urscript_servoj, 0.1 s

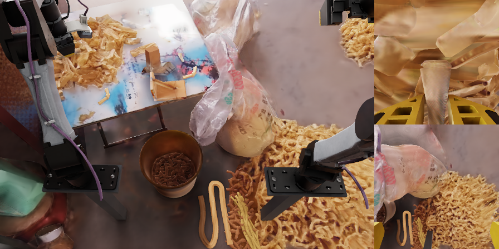R joints -12 77 99 -82 -5 -12, 279 -355 317, 50 -1 -87, 1 -100 2, 93. L joints 16 136 122 -79 -1 75, 434 437 65, -5 0 -100, -86 -51 4, 17. Camera -244 0 718, 51 2 -86, 2 -100 -1
servoj([-0.2067, 1.3421, 1.7218, -1.4341, -0.0878, -0.2066]) # right
rq_move(0) # right
servoj([0.2758, 2.3776, 2.1361, -1.3753, -0.0178, 1.3172]) # left
rq_move(209) # left

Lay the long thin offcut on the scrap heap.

servoj([0.2714, 2.3808, 2.1356, -1.3751, -0.0162, 1.3186]) # left
rq_move(255) # left
